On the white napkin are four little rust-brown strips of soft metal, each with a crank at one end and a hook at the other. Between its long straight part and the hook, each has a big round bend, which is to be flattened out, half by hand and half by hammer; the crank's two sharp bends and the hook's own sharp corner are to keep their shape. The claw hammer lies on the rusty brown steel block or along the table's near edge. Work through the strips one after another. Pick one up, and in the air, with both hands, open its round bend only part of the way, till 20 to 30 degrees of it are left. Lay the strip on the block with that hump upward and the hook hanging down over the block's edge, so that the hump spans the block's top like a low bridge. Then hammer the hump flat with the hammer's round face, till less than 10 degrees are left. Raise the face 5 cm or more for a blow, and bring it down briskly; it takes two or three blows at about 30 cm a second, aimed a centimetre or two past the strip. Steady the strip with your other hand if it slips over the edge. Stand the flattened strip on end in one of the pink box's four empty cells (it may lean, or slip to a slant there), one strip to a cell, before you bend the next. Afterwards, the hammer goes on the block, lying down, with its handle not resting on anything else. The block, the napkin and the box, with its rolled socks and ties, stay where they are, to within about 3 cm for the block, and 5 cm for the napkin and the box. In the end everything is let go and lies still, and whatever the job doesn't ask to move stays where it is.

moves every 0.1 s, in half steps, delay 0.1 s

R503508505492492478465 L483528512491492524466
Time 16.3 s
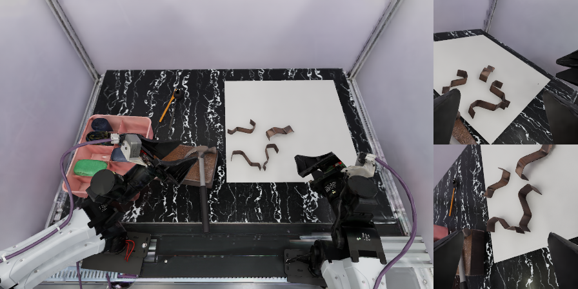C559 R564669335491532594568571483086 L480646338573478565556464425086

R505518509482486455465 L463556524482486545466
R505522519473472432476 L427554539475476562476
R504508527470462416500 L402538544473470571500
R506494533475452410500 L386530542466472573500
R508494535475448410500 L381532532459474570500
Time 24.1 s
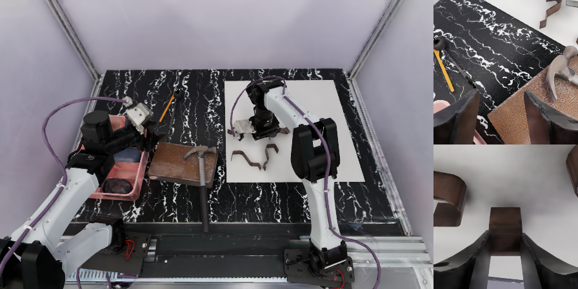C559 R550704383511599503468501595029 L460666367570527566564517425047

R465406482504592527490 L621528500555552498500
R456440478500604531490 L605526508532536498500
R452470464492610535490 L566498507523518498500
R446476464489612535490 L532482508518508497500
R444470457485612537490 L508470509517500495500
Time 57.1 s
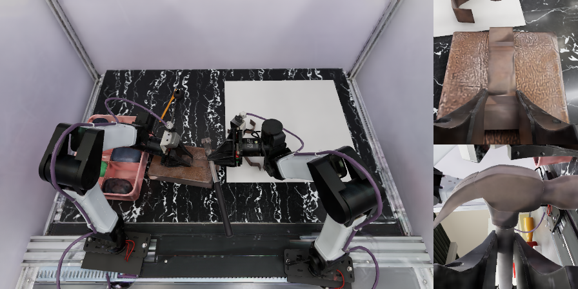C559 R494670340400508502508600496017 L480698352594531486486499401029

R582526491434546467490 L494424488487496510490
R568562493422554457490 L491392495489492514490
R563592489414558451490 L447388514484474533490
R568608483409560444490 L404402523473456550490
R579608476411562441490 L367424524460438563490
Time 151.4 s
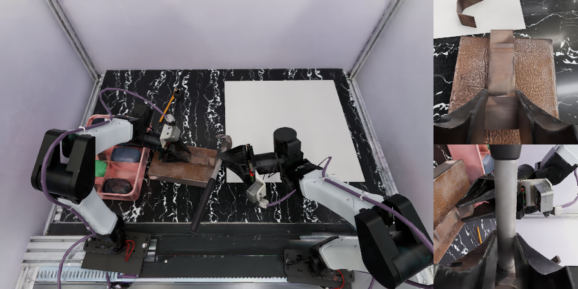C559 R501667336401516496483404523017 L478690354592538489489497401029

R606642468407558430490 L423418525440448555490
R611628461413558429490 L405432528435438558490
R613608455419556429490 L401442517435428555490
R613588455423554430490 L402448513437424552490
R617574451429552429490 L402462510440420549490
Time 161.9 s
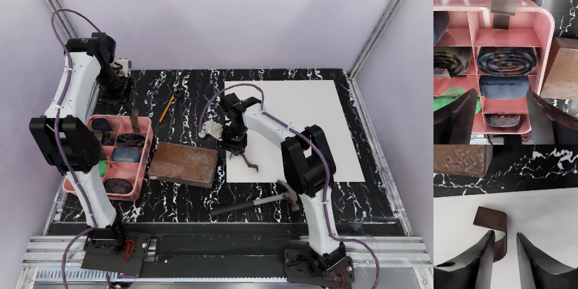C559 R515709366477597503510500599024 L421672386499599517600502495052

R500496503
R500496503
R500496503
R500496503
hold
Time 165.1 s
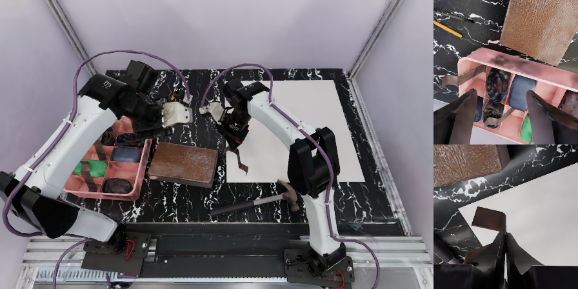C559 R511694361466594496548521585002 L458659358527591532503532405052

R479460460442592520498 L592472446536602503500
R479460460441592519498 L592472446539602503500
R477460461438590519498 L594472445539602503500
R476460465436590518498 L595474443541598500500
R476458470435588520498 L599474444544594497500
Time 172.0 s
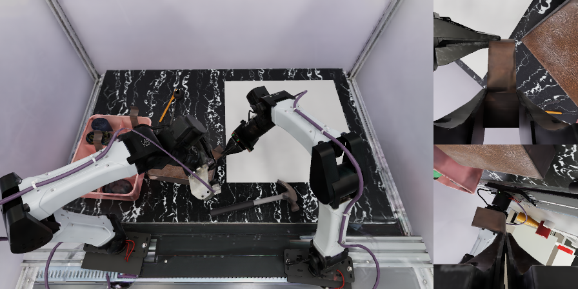C559 R503680348435573481563538432002 L494667341551581529427559464029

R509516492454534481498 L498502496507490503490
R507510488457530483498 L499502494506492502490
R505506484463526485498 L502504491504494501490
R504506485470520489498 L502502491
R503506490478514492498 L501502493
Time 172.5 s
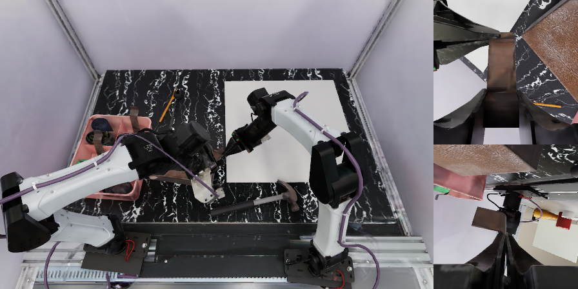C559 R504681347437575478555523420002 L495667341549581534427559465029

R502504491481510495498 L499502494
R502504491485508496498 L499502494
R502504491485508496498 L499502494
R501504493487508497498 L499502494
R501504493488506498498 L499502494
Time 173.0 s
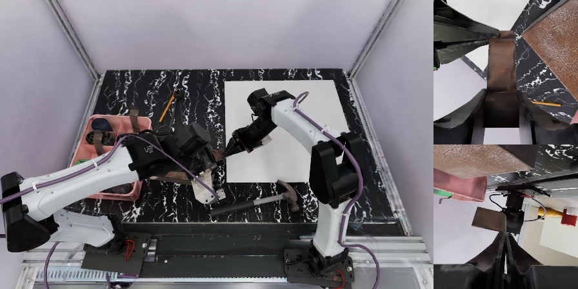C559 R504681346438575477553518417002 L495667341548580535427559465029

R499504494491504498498 L500502497
R499504494493502499498
R500504497
R498504499
hold
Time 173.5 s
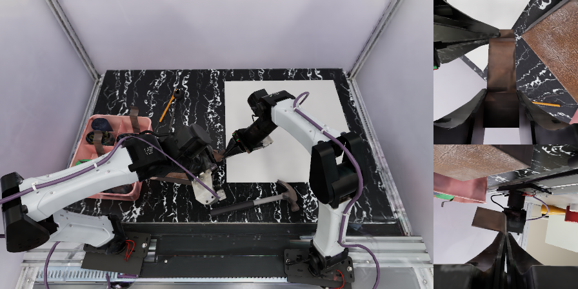C559 R504681345439575475551514415002 L495667340548580535428559464029

hold
hold
hold
hold
hold
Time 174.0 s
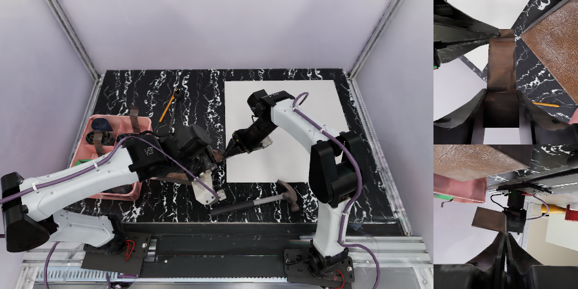C559 R504681345439575475551513415002 L495668340548580535428559464029

hold
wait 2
R500500500502500501540
R500500500502500501540
R502500501503500500539
R503504503504500498509
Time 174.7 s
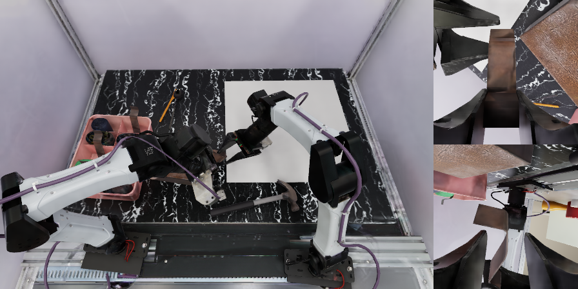C559 R504681345437573474551513415041 L495668340548581534428559464029

R503504503504500498505
R503504503
R504504501
R506504499
R534494496500502484500
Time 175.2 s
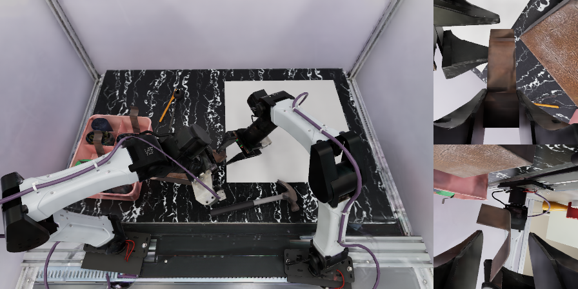C559 R504681345437573474551514415048 L495668340548581534428559464029

R563482492495504471500
R596492477498512445500
R616498465503520423500
R625504447512524409500 L499510494479498494490
R630514435511528404500 L500524487457498486490
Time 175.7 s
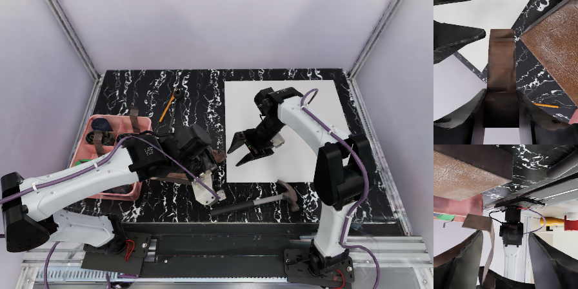C559 R514681344453586478547503412048 L495668340548581534428559464029

R635526432515534402500 L496534492434492477490
R634530436521534401500 L493540499419486470490
R637528439528534405500 L493536502414482464490
R639518446537532409500 L496530499413482458490
R620512450535524425500 L498522496415482452490
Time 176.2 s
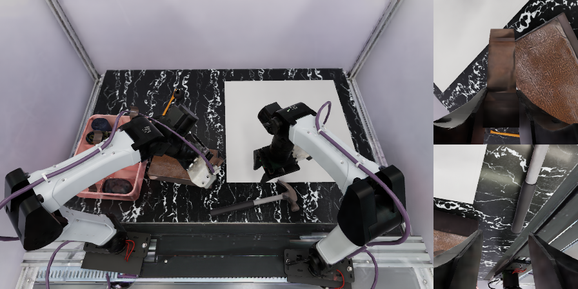C559 R535685331500600493530493405048 L491674343557582510441549436029

R599508454531516440500 L498514496416482448490
R569504476521510458500 L497512497417482443490
R547502489511506470500 L496510499418482439490
R533498501506504479500 L493510502424482435490
R526498500504502483500 L491506505426480432490
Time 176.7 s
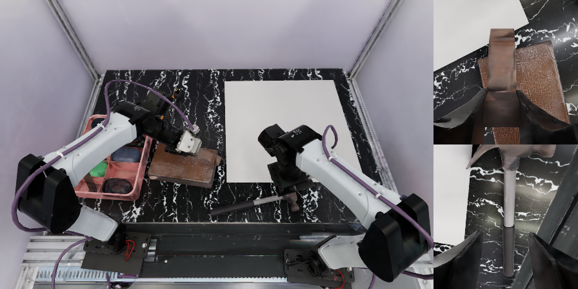C559 R546686324523597506520501402048 L486677349577563491468526409029

R523500498503500484500 L489518507439482438490
R523500498501500486500 L489532507450486444490
R519500495500498487500 L497540497465492461490
R515500494499500492500 L502542488476498475490
R509500495498500493500 L507520485487502484490
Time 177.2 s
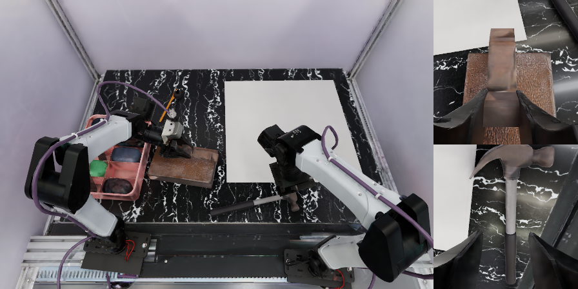C559 R548686324528596507520502402048 L481685353592538488486502401029

R504502495 L507504488491504485490
L506496487493504487490
L505496484490504487490
L504496485492502488490
L504498485490502490490
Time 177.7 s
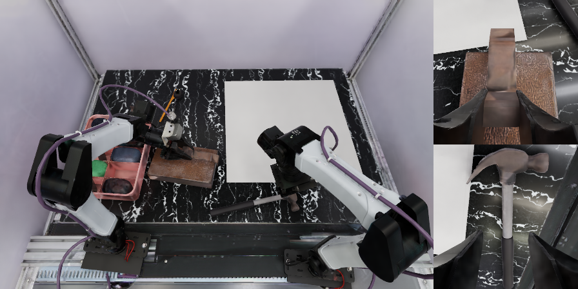C559 R549686323531595507520501402048 L482687353593536488486502401029

L503498487492502491490
L502498491492502494490
L499498494495500496490
L499500494
hold
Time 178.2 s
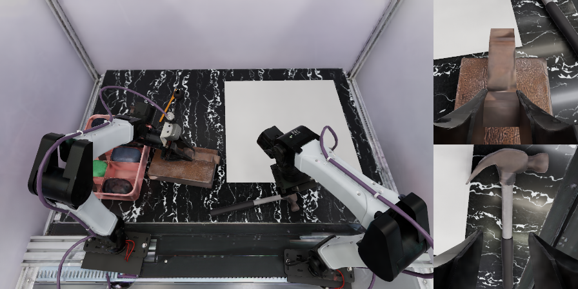C559 R549686323531595507520500402048 L482686351594531486485499401029

hold
L500496503
L500496503
L500496503
L500496503
L500496503
L500496503
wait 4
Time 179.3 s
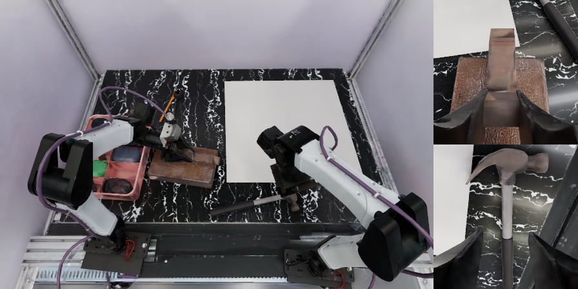C559 R549686323531595507520500402048 L482687351594531486486498401029

hold
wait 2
R499522502 L500512503
R500546500 L500524503
R500574500 L499538504
R499586504 L497552500
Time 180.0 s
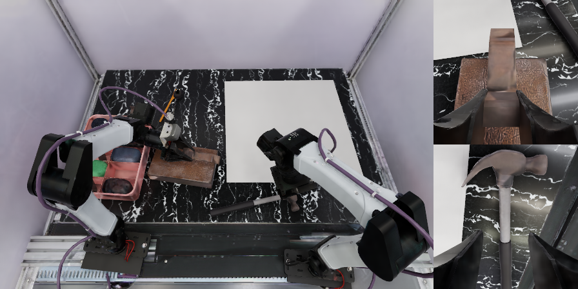C559 R550690322532595505520499402048 L482686352594530486486501401029

R494580513506500505500 L495562496493500502490
R491568518508500506500 L491560495493500502490
R489556520509500508500 L490550497
R489546520508500506500 L488540498
R492538517506500505500 L488536496
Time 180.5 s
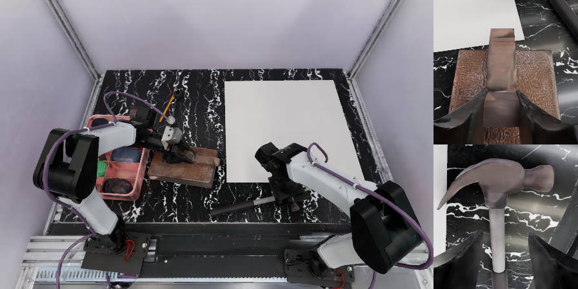C559 R550705321532595504519497402048 L482692352594531486486499401029

R493530515506500505500 L489534494
R496524512506500502500 L491534492
R495522509 L489532491
R497520507 L490532490
R499520507 L490528490
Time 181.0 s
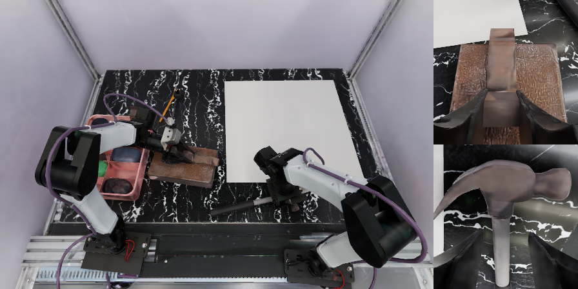C559 R549710322531595505519499402048 L481694353594531487486501401029

R499520507 L492526488494502501490
R499516507 L493526487493502502490
R499510507 L493524487492500501490
R501504506 L494522488492500501490
R501502506 L494520488492500501490
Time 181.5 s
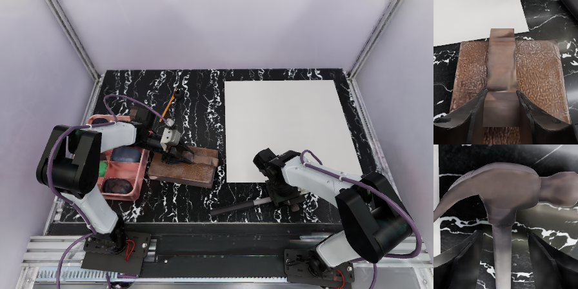C559 R549713323531595506519500402048 L481695353594531487486502401029

R502502504 L498514490
L498506493
L501500496
hold
hold
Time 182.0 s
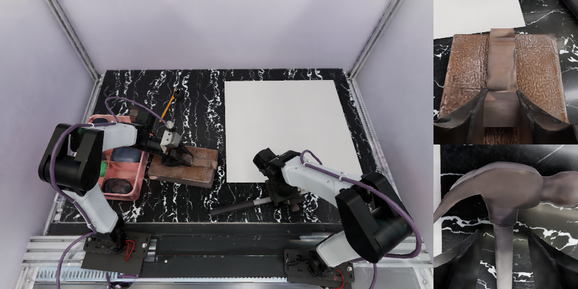C559 R549713323530595506519500402048 L480698352594531486486499401029

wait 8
R502502501502500501460 L501498498500500500514
R502502501502500501460 L500498500500500500514
R500502503502500501464 L500498500500500500513
R500502503500500500484
R502502501500500500484
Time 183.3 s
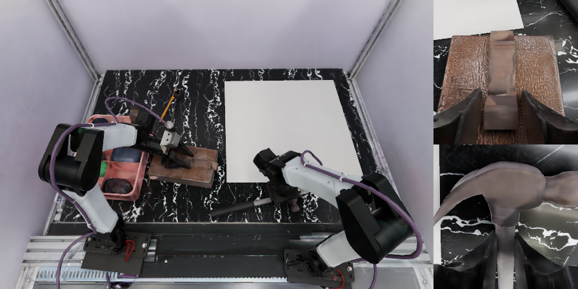C559 R549713323530595506520500402017 L480698352594530486485499401042

R501502498500500500484
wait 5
L504500501
L508502499
R499468492496498502490 L507502498
R497436485492498504490 L506502499
R451408509502492535490 L503502500
R407380535516486567490
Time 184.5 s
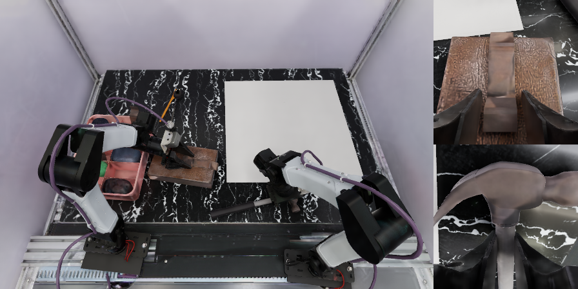C559 R549712322530595504520499402017 L481697352594530486486498401042

R373374564533478593490
R359380576544470605490
R357388575551458606490
R357392572558452606490
R366388564565444601490
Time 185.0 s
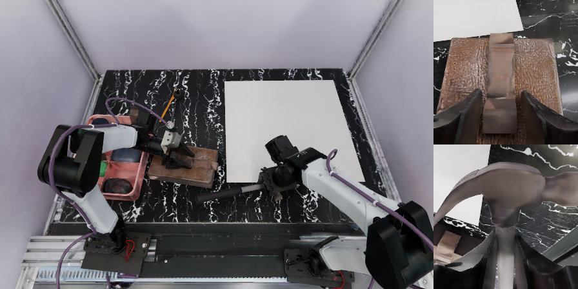C559 R533698329483597520523523405017 L481697352594530486486498401042

R367374562573440600490 L499504502
R370358562584434599490
R374342557593430598490
R381334548601426595490
R390332537605424590490
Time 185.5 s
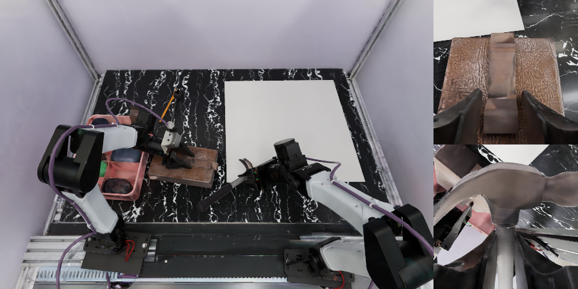C559 R517693335437571531526557422017 L481698352594530486486499401042

R401332520610422584490
R413330509614420579490
R421334503617422572490
R425344494619422566490
R418374493599436552490
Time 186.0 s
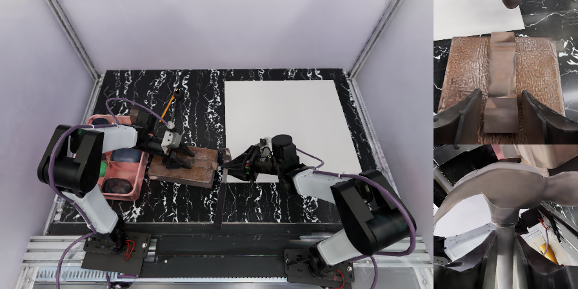C559 R503685339409533526520588457017 L481698352594531486486499401042

R406394498583450541490
R427400495566462533490
R453402495554472528490
R480402499548480526490
R488404506545484524490
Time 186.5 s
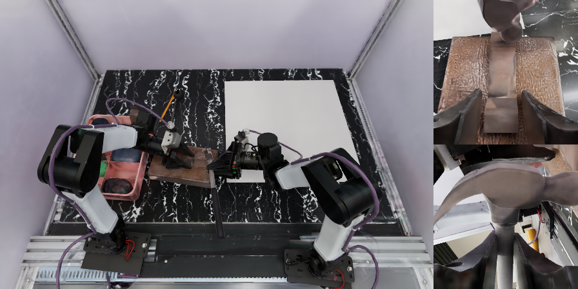C559 R492683338402518512515596477017 L481698352594531486486499401042

R488408506544486522490
R488410506542486521490
R489414507539488521490
R493428502535490518490
R498448499526494513490
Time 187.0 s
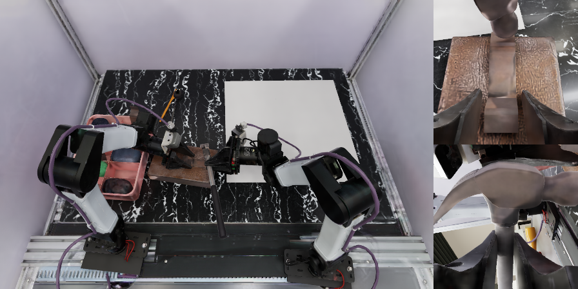C559 R491677339401512509510599488017 L481698352594531486486499401042

R501466498517498508490
R502480501509500505490
R501492506
R501502508
R500504510497506497490
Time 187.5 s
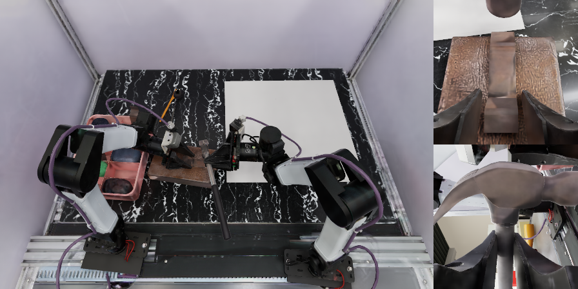C559 R490671338400505506505600499017 L481698352594531486486499401042

R501504508497506497490
R499504507
R499504507
R501506506
R499506504
R500504503
hold
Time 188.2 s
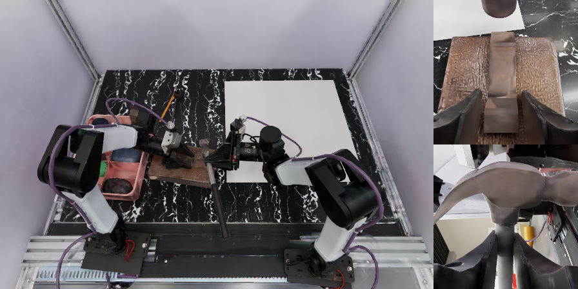C559 R491672339400506508506600498017 L481698352594531486486499401042

hold
hold
hold
hold
R501498496 L500500500500500500486
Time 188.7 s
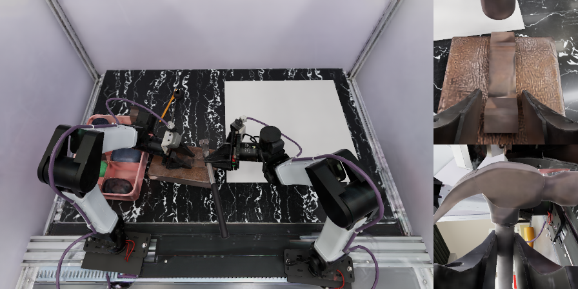C559 R491672339401507508507600497017 L481698352594531486486499401042

R502498491 L500500500500500500486
R502500491 L500500500500500500490
R501502493
R501506493 L496500502
R501510493 L492500501
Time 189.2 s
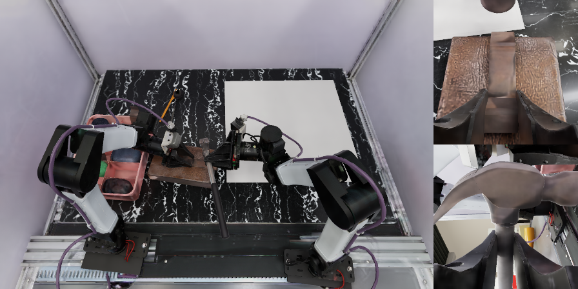C559 R491671339401506508506600498017 L481698352594531486486499401030

R501514493 L492500501
R501518493 L494500501
R499590494 L495500503
R499664494 L496500505
R501660493 L496500505
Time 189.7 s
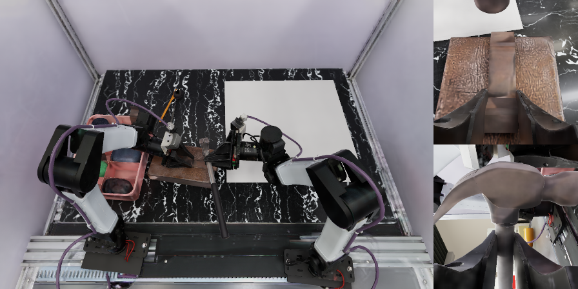C559 R490673340400505508505600501017 L481698351594530486485500401030

R505622484491498495490 L495498506
R506458479 L496498505
R507366482 L497500507
R507378482 L498500509
R505422484 L501500508
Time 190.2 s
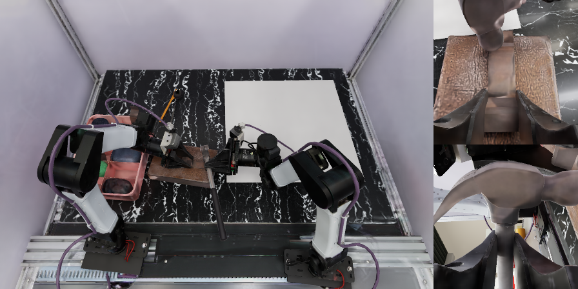C559 R490677339400505508505600500017 L480698351594531485485498401030

R500578497488498496490 L501500508
R495710503473500489490 L501500506
R497700500475500490490 L502500504
R506628487482500493490
R506448479
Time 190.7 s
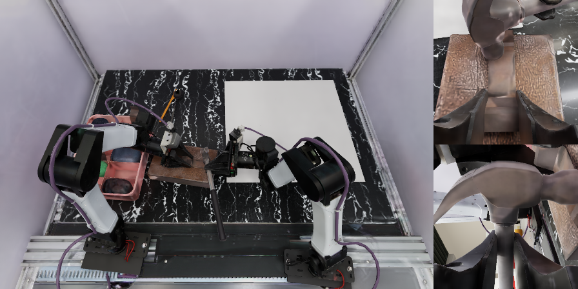C559 R490688340401506508506600498017 L480698351594531486486498401030

R508362481
R508370481
R504412485
R501498496487498494490
R497560503472500487490
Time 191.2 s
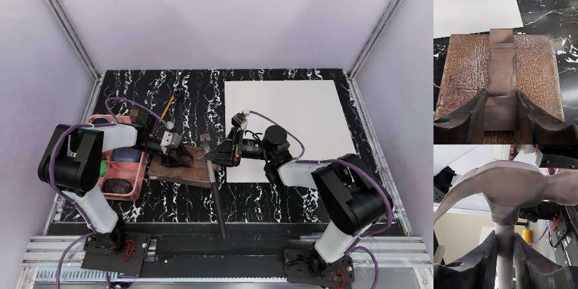C559 R491664338400499508500600510017 L480698352594531486486499401030

R499562502472500487490
R498544499481500492490
R500532497487500494490
R500518497493500497490
R501510496
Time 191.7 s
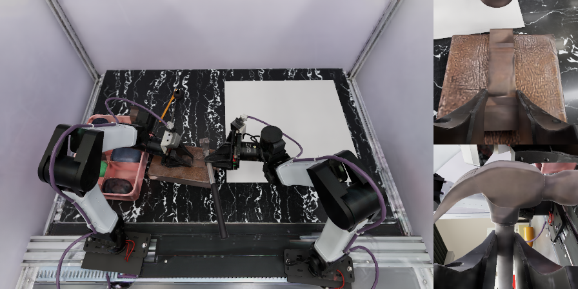C559 R491671339400506508506600499017 L480698352594531486486500401030

R501504496
R501504496
R500502497
hold
hold
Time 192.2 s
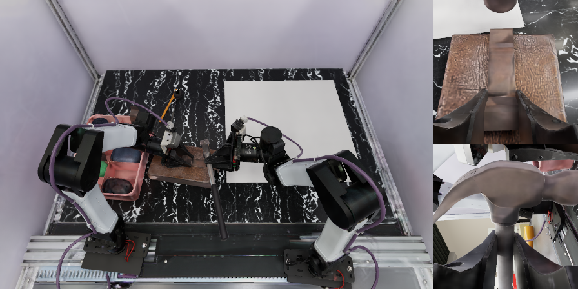C559 R491672338401507508506600497017 L480698352594531486486499401030

hold
R505496497 L500498497498500499471
R509492495500498500490 L500498497498500499471
R518486494 L499478492493500502472
R524476496 L500456484487500503472
R531468494 L495424483484496510472
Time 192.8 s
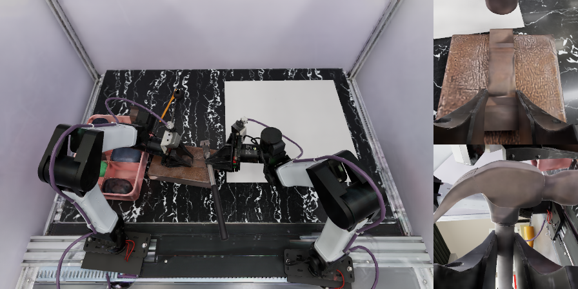C559 R492673338401507509507600496017 L480698352594531486486498401029

R532460490 L491394485483492515490
R533466491504496498490 L458396489473476537490
R533478491502498494490 L426414486456460557490
R510512516514506467490 L400438481445446571490
R487540538527514445490 L383452480440434575490
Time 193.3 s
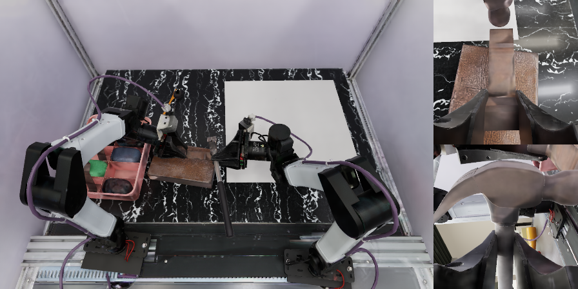C559 R497670339401509511509599495017 L476679352590542492497488401029

R457552550542508423490 L378458473441428573490
R442552553555500410490 L376458466445424571490
R443550536557484404490 L375460463449422569490
R454562525551474402490 L374462462452420569490
R474572513543466399490 L372468464454418566490
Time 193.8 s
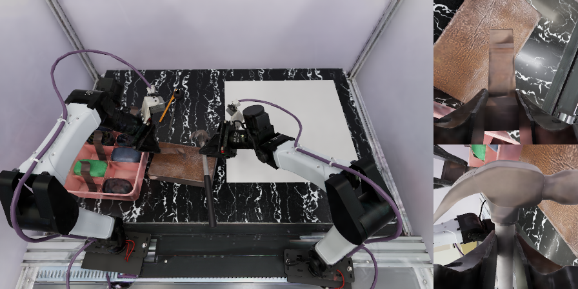C559 R486675349413544522548586518017 L456669351567573509545469417029

R489570504539460398490 L371474465457416566490
R498554496537452401490 L370480464461414567490
R503534490536444405490 L370484464464414566490
R509522489532438410490 L371484462471414564490
R516516487529434410490 L371484462477414564490
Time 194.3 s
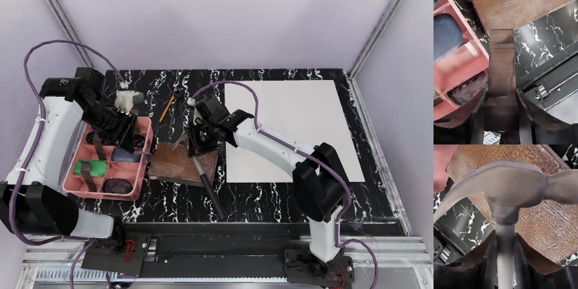C559 R477686352444581520577541549017 L435665348532594514587477456029

R509522492527434419490 L395490471480430553490
R501530496525436425490 L415492480483446543490
R496546499517454450490 L443492487489468530490
R493556502510472472490 L461496494492480522490
R515548497501484483490 L471498497495490516490
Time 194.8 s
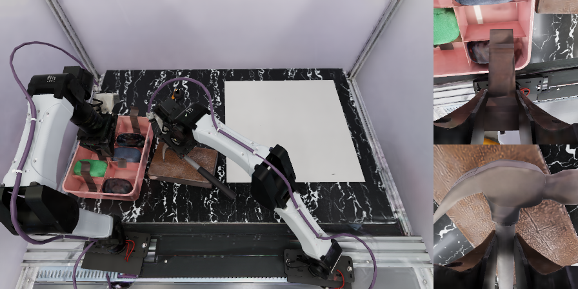C559 R468694354469593521564504576017 L421665344506599510599495490029

R520532498502492488490 L477496500497494513490
R521522499502494491490 L480496499497496513490
R523520498500494490490 L480496499498496512490
R520504498501494493490 L482496501497498510490
R520496498501494493490 L487498500499500507490
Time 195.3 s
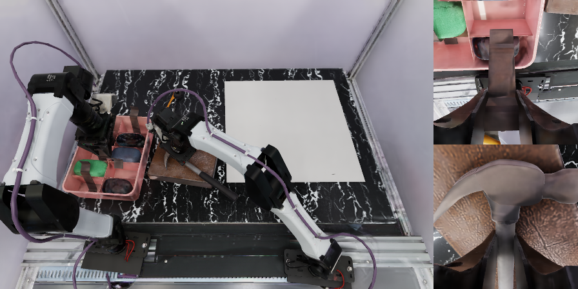C559 R469702353473594519562502578017 L419665344502600509600499494029

R520496498501494493490 L493498499
R520496498501494493490
R520496498501494493490
R520496498501494493490
R520496498501494493490
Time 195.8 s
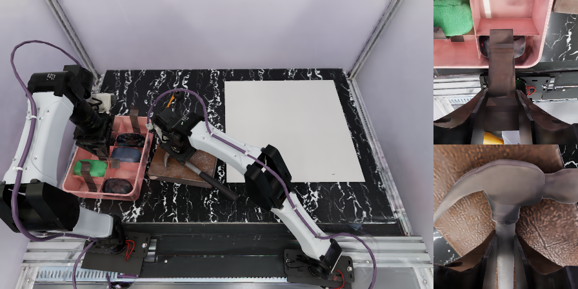C559 R469702353473594519562502578017 L418664344499600508600502494029

R517496498501496493490
R517496498499496494490
R518496497499498494490
R517496495
R515496497
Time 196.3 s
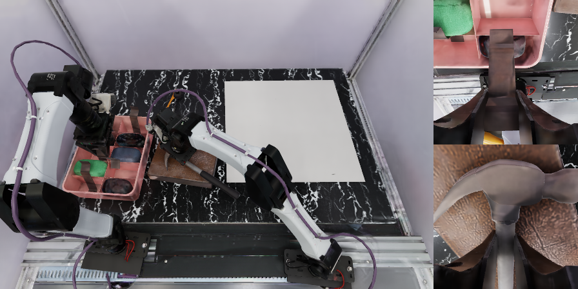C559 R469702353473594519559501580017 L418664344499600508600502494029

R511496496
R511496496
R509496495
R507496495
R503496497
